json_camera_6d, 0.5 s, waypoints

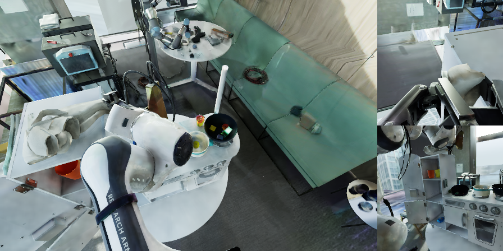R -257 -66 564, -72 -35 59, 11 79 61, 42. Camera 1284, 0 -57 -82
{"arm": {"position": [-0.257, -0.066, 0.564], "rotation": [0.680, -0.506, 0.530, 0.113, 0.788, 0.606], "gripper": 0.042}}

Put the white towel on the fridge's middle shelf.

{"arm": {"position": [-0.242, -0.072, 0.533], "rotation": [0.683, -0.491, 0.541, 0.114, 0.803, 0.585], "gripper": 0.002}}
